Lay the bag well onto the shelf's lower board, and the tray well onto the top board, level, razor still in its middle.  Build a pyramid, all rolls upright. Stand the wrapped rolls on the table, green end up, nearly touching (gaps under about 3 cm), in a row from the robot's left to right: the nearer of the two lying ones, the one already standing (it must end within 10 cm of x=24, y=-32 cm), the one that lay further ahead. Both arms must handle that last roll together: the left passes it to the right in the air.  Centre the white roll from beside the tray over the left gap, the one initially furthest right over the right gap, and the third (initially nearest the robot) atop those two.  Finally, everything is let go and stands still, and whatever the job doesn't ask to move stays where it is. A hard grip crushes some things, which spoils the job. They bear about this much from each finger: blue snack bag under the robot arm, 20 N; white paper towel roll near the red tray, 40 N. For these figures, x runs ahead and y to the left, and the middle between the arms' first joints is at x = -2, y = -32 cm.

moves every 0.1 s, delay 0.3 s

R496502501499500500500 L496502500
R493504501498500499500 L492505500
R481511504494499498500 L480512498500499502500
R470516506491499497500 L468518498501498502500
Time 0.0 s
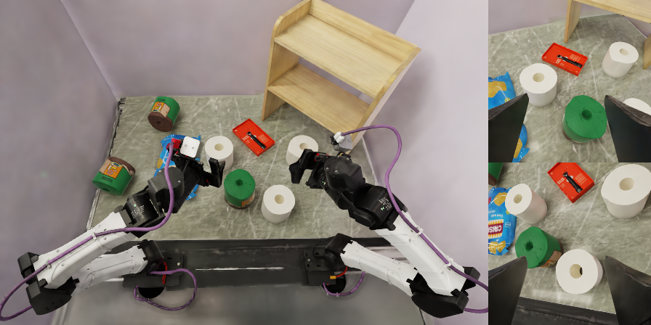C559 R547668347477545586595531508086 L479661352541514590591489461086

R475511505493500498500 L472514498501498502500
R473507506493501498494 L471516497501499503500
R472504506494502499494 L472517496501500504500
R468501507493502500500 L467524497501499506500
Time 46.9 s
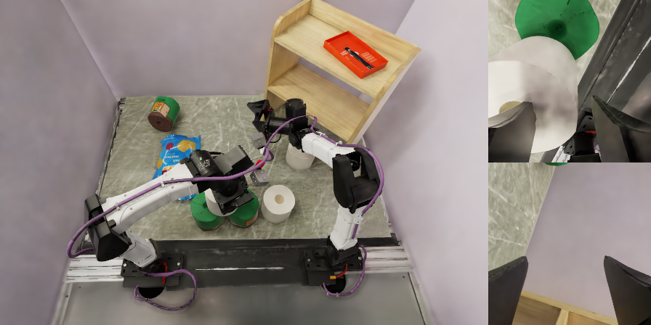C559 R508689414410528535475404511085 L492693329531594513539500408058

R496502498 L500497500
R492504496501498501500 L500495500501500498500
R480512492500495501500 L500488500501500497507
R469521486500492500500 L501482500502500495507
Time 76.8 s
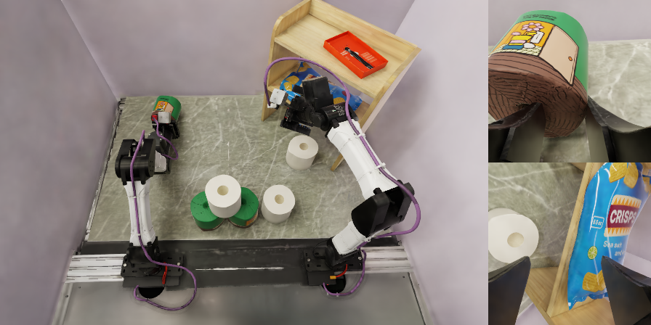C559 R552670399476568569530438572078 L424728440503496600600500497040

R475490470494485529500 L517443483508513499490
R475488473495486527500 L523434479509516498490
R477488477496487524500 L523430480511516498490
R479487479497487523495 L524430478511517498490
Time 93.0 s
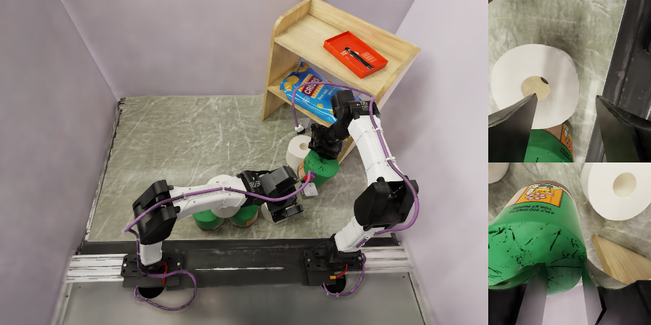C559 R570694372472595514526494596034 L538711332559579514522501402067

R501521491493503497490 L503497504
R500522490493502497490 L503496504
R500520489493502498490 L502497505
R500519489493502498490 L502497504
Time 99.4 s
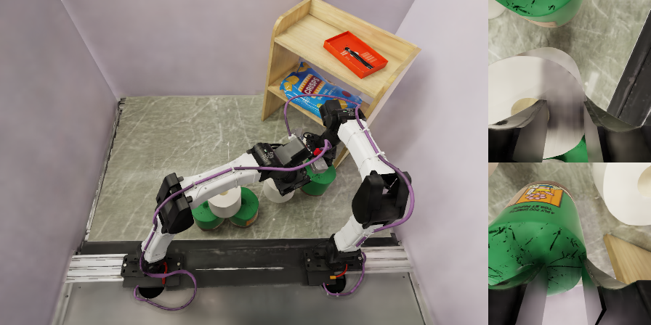C559 R571704370480598507528499596034 L539695347550584519533501406035

L461468524502489500490
R498500499500501500490 L458467521502489499490
R496500497500502500490 L455461519503488498490
R494500496500503500490 L454453517505488495490
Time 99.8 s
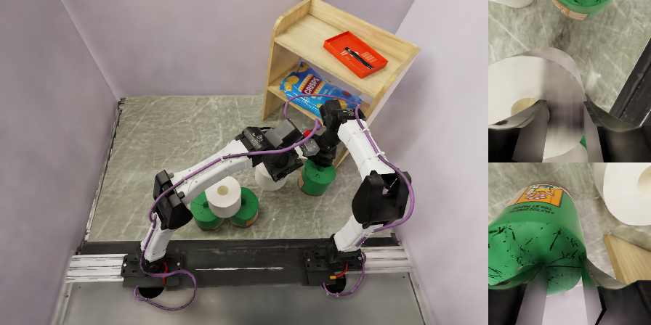C559 R571704370480598507528499596034 L531689355547585523542501409035

R495500496500503500490 L465454512506491494490
R489499490500506500490 L464454510506491494490
R483499485501509500490 L462460509505491495490
R478499480501512500490 L456462511504489496490
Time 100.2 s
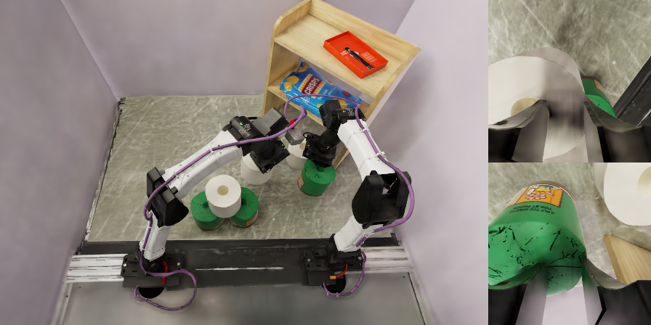C559 R570704370480598507529499596034 L520684360542587526550502414035

R484498482501511500490 L464466510504491496490
R483496480502514500490 L461465507504491496490
R481496477502517499490 L460465505504491496490
R475497472501519499490 L456463505504490496490
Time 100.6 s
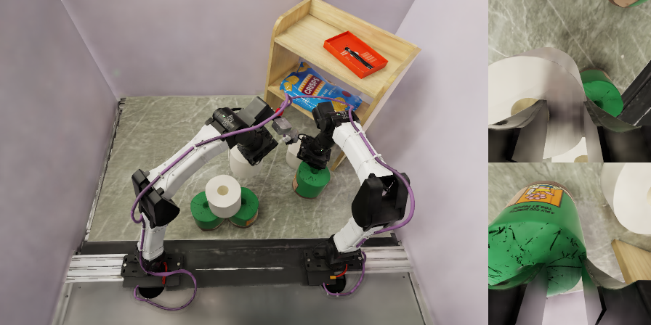C559 R564704366479597507534500594034 L510679363540586530557502418035

R469496468501520500490 L450460504504488496490
R470497470501522500490 L448459500504488496490
R476499474501522500490 L455462496504489496490
R476503475501522500490 L455464491503489496490
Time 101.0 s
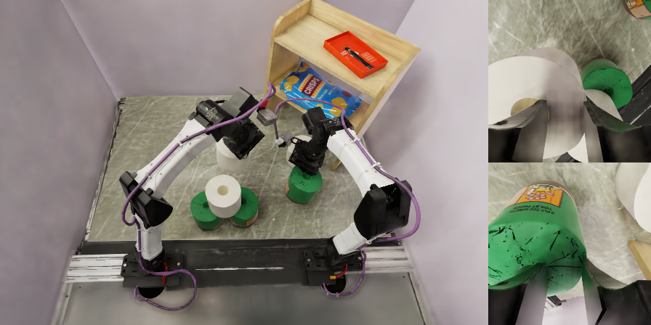C559 R556702360480597510544500590034 L499674366537587533564502423035

R477506476502523500490 L457465489503489496490
R483506481502519500490 L466471490503491496490
R485509485503518500490 L468472488503491497490
R489511491503517501490 L473474487503492497490
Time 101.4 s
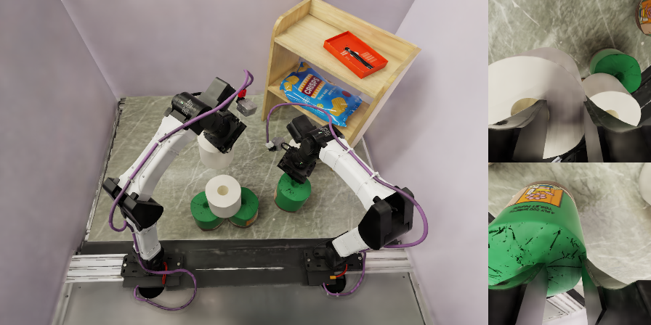C559 R547702352482598512557501582034 L487667365534587536571501430035

R491512493504514500490 L476477488503493497490
R492514495503511501490 L477478489503493497490
R495513498504510501490 L479479489504494497490
R497513500504509501490 L482480490504495497490
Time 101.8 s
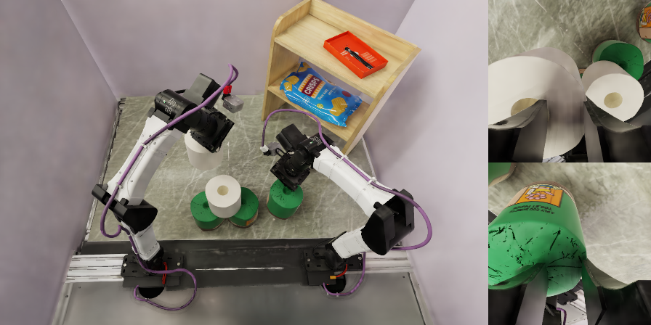C559 R542705347484598513567501575034 L480663362532587537576500434035

R498509500504506501490 L485482493504496497490
R498507501505505501490 L488483495504496497490
R499508502505504501490 L489484497505496497490
R500510501504503501490 L491485497505496497490
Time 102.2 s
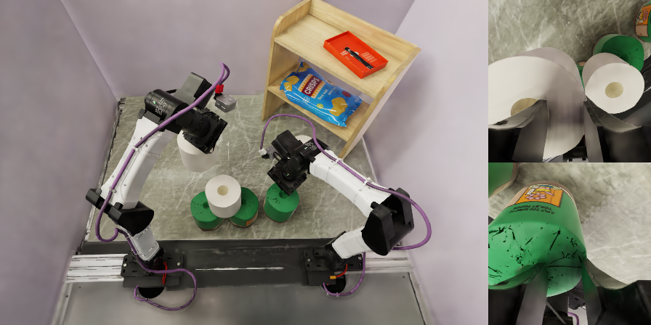C559 R541709346485598514571501570034 L476661360531588537577499437035

R501509500504503500490 L491486497505497497490
R501507501504502500490 L491486497505497497490
R501506501504502500490 L491486497505497497490
R501505501504502501490 L492487498504497497490
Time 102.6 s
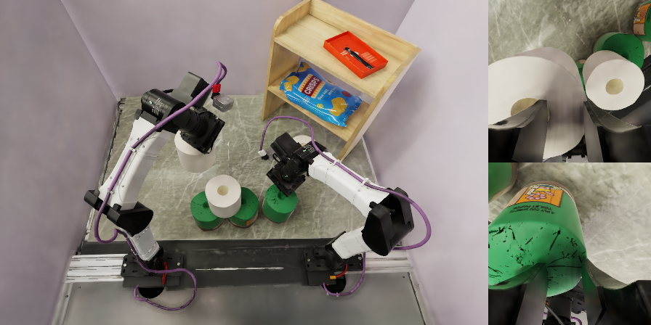C559 R540711346484598515572501569034 L475661359531588537578499438035

R501504500503502501490 L493488498504497497490
R501503500503502500490 L493488498504497497490
R501501500503502500490 L493488499505497497490
R501501500503502500490 L494488499505498497490
